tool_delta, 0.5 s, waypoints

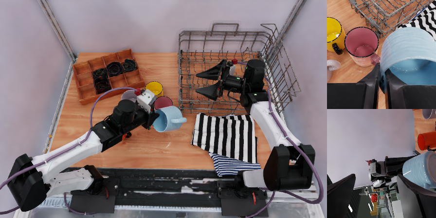R 122 636 483, -91 12 39, 5 98 -19, 68. L -40 758 421, 67 37 65, 72 -10 -69, 7. Camera 948, -1 86 50, 100 2 0

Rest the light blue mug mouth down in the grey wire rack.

R500501499500500500500 L586470505497539513493
